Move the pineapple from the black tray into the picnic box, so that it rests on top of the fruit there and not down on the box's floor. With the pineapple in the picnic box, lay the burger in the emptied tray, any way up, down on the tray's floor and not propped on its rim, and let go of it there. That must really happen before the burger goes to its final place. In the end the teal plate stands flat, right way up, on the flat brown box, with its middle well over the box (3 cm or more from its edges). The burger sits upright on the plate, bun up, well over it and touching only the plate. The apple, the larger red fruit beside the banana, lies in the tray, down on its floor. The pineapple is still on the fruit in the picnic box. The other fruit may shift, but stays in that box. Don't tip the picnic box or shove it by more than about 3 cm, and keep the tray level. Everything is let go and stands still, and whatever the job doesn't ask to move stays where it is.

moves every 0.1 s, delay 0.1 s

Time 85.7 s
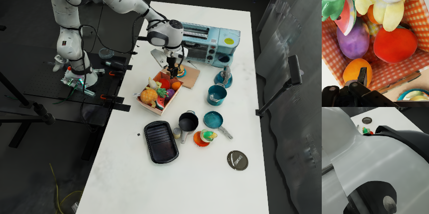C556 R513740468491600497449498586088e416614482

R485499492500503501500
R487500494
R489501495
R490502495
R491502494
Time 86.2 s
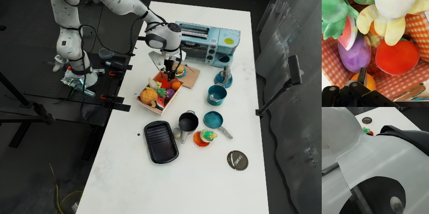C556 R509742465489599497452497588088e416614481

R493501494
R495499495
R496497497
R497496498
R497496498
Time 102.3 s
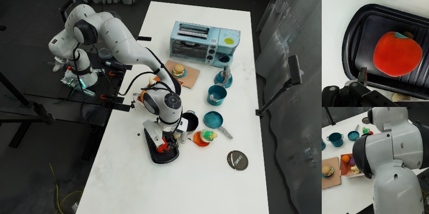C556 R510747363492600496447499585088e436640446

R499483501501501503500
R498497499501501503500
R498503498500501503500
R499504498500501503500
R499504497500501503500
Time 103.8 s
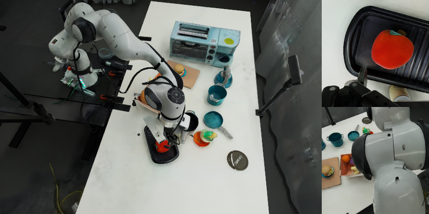C556 R510741364489599496448497585088e435639447

hold
hold
hold
hold
hold
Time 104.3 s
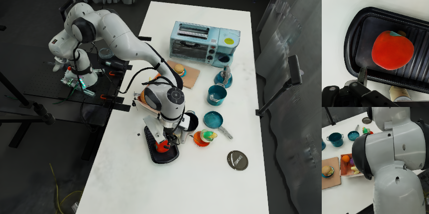C556 R510741364489599496448497585088e435639447

hold
hold
hold
hold
hold
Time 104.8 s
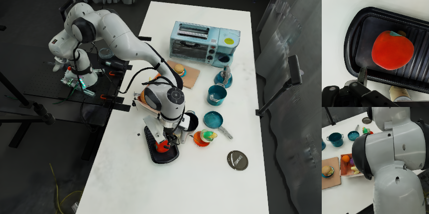C556 R510741364489599496448497585088e435639447

done
